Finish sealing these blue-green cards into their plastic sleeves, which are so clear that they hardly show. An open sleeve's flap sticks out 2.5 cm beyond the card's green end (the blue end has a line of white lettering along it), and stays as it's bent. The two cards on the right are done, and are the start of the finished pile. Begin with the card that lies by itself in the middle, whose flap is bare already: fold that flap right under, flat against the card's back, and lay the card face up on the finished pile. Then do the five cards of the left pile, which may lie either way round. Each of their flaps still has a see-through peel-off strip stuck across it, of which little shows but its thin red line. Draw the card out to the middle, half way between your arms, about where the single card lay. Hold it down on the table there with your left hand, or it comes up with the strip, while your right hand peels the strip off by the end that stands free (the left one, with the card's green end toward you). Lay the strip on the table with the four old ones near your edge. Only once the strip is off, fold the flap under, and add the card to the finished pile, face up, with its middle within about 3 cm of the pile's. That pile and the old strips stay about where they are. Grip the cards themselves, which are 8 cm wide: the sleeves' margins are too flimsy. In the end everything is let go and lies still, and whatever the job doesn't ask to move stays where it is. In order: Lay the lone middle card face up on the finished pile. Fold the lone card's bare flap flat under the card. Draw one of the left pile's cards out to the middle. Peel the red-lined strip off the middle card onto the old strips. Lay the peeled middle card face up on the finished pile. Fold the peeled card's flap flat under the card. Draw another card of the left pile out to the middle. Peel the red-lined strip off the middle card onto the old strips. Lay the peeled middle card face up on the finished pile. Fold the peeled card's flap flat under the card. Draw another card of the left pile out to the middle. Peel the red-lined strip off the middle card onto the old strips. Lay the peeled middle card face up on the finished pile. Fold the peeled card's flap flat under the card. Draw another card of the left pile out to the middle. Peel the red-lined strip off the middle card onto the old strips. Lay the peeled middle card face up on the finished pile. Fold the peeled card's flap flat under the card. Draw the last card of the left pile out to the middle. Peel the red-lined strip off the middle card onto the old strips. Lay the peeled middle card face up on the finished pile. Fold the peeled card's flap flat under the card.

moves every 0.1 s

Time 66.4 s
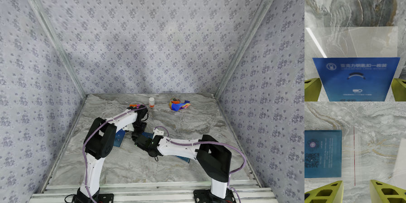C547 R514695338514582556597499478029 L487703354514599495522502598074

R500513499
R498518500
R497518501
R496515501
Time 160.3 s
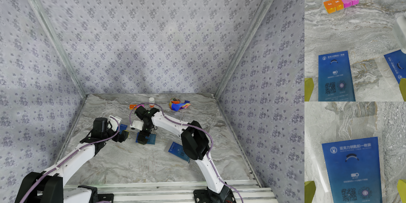C547 R491695353476597504524502597092 L456677354535563569590499456092

R498498501
L499502500
L499503499
L499503499
L499503499
L499503499
L499503499
L499503499
L499503499
L499502499
R501503499501498500500 L499502499
R501506499501497500500 L499502500
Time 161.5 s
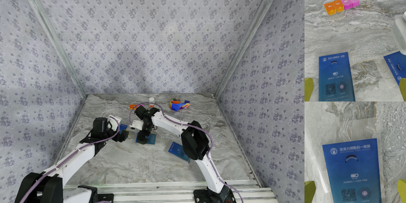C547 R491695353475597504524502597092 L456677354535562570590499456092

R501513497500494500500 L499502499
R500519496500491500500 L498502499
R498521496501491500500 L499502500
R497522497500492501500 L499502499
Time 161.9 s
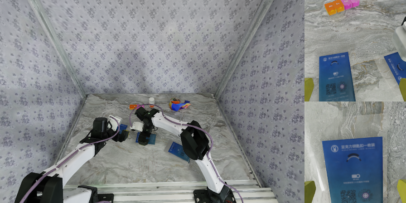C547 R491697352476597504519501598092 L456677354535562570590499456092

R497521498500494501500 L499502499
R498521499500496501500 L499502499
R498518498499497501500 L499502499
R498514498
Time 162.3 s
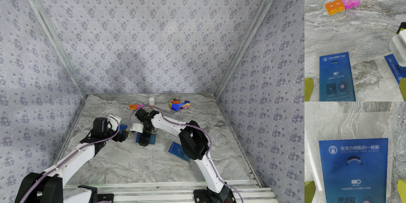C547 R491701352476597503516500599092 L456677354534562570590499457092

R498512498 L500502499
R498510498 L500502499
R499510497 L500502499
R499510497
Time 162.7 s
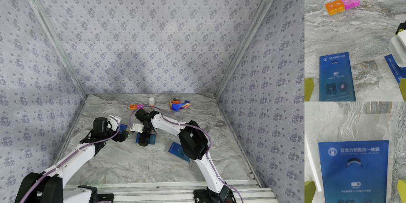C547 R491702352475597503515501599092 L456677354534562570590499457092

R499510497 L500502499
R500507499 L500502499
R500503499
R501503499
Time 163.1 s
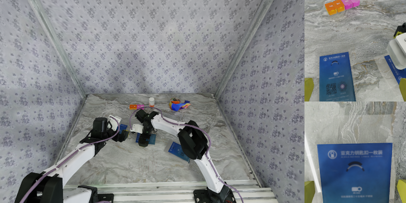C547 R490703352474597503514501599092 L456677354534562570590499457092

R501503498
R502503497
R502503498
R502503498
R502503498
R502503498
R502503498
R502503498
R502503498499500499484
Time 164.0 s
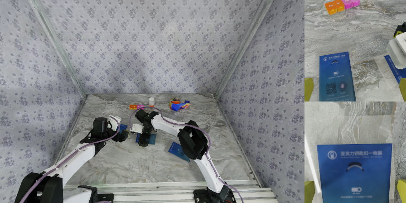C547 R490703352474597503514500599089 L456677354534562570590499457092

R502502498499500499484
R502502498500500499491
R502502498
R503502498
R503502499
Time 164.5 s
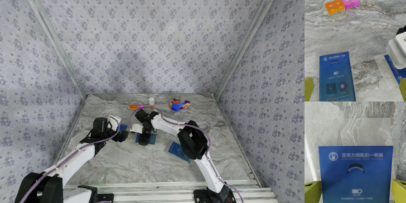C547 R490703352474596503513500599077 L456677354534562570590499457092

R503502499499501499488
R503502499499501499488
R503502499499501498490
R503502498499500499490
R503502498500500499490
R503502498
R503502498
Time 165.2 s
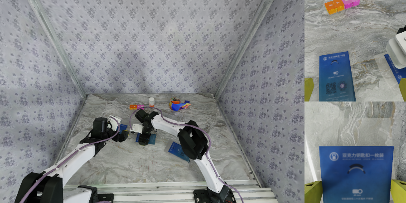C547 R490703352473596503513500599075 L456677354534563570590499457092

R503499499
R503496499
R504486499499503498490 L501499499
R505477499499506498490 L502498498
R509465499499516497490 L510496490501500499500
R511453500500527497490 L517494483503500499500
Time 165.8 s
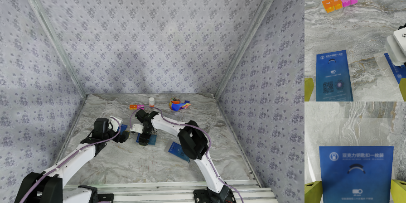C547 R491703351475597502517503599075 L457678353534563569590499456092

R517448503500542496490 L531492470506500497483
R520443506502554495490 L538488464510499496483
R522444508504564495490 L544487459512497494460
R520445511506569496490 L545484461514494493469
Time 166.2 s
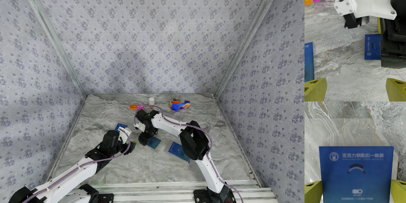C547 R498701349489599502564506577075 L474680336541561567586499448054

R518448513507571498490 L543482465515491492460
R518450514508572499490 L540480469516489491470
R519452514508573500490 L531480480515487490471
R520454514507573500490 L524479489513486490485
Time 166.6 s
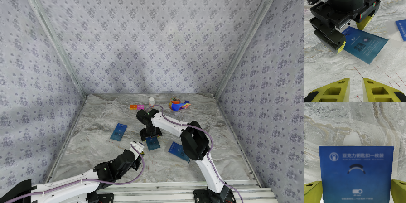C547 R504698349500600504598499521075 L490680320545553572584503445007

R519456514507567500490 L515482505510486491489
R518459515507560501490 L510483514508488492500
R517464515507546501490 L508480519507491492500
R514468513507534500490 L509477519506493492500
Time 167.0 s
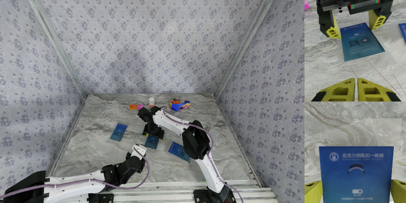C547 R509696349504600501595496469075 L492682320540551577587505452000

R509468512508522501490 L509475517506495492500
R504468512509513501490 L509475515506496492500
R503468513509508501490 L507477513505496492500
R503468513509505501490 L506478512505497493500
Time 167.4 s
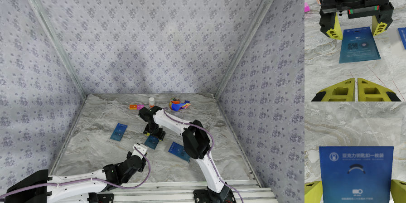C547 R510695349505600500591495458075 L493681321540549577588503452000

R503468513509503501490 L505479511505497494500
R502468513509503501490 L505479511505497494500
R503471512508502501490 L505482509504497495500
R503476509507502501490 L503488506503498497500
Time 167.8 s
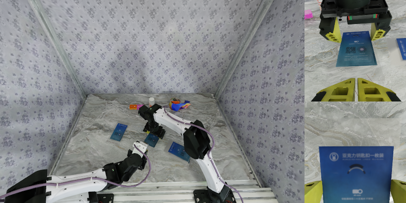C547 R509692351505600504590497456075 L495677323540545580589501454000

R503482505505501501490 L501495503
R501489503503500501490
R499497501
R499502500
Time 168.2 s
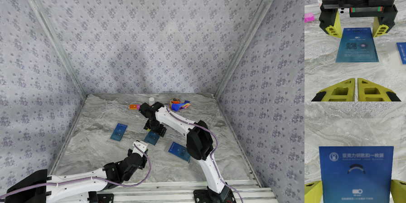C547 R510687352505600508589499455075 L495675324540543581590500456000

R499503500
R499503500
R499503500
R499503500
R499503500
R499503500
R499503500
R499503500
R499503500 L502501503
R499503500 L504501506
R499503500 L508500513
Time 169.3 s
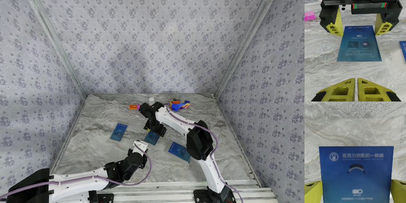C547 R510687352505600508589499455075 L495677326538545581590502457000

R499502500 L513497518
R499502500 L514500515501503498500
R499502500 L514504509501505497500
R499502500 L511514503501505497500
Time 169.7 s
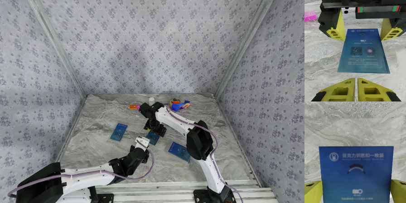C547 R510687352505600508589499455075 L496678331536545582591502459000

R499502500 L509522500501505498500
R499502500 L506529497500505499500
L502530495500504499500
L503520498500504498500
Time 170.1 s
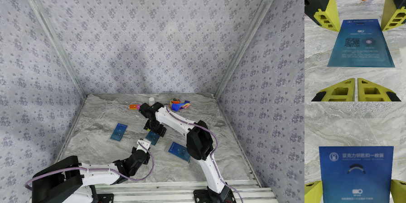C547 R510687352505600509589500455075 L498686331537545581591502458000

L505511501501504497500
L509504507501504497500
L511503512501504499500
L512502511500504499500
